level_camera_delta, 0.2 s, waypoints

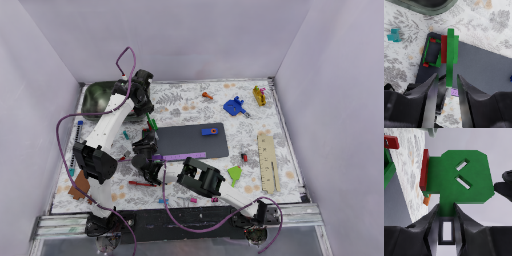R -181 863 446, -14 5 99, -11 -99 3, 21. L -200 770 501, -13 90 42, 91 -7 42, 27. Camera 966, 1 88 48, 100 -1 0

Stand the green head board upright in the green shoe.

R498495500501500502479 L503499502502501499501
